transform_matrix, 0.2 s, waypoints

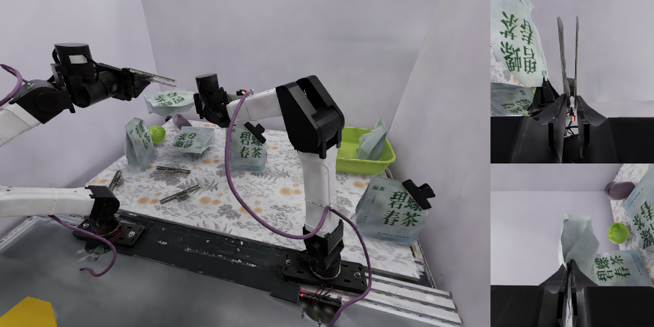R 371 127 292, 92 37 -14, -10 -13 -99, 0. L 234 226 393, 100 2 -6, 7 -20 98, 12. Camera -365 -186 576, 80 17 -57, 20 -98 -1
right matrix: 0.386 -0.103 0.917 0.371 -0.919 -0.129 0.372 0.127 0.080 -0.986 -0.145 0.292; gripper: 0.000
left matrix: -0.007 0.067 0.998 0.234 0.980 -0.200 0.021 0.226 0.200 0.978 -0.064 0.393; gripper: 0.012

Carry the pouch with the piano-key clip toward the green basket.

right matrix: 0.363 -0.063 0.930 0.372 -0.931 -0.053 0.360 0.127 0.026 -0.997 -0.077 0.306
left matrix: -0.054 0.031 0.998 0.236 0.985 -0.163 0.059 0.231 0.165 0.986 -0.022 0.401; gripper: 0.000
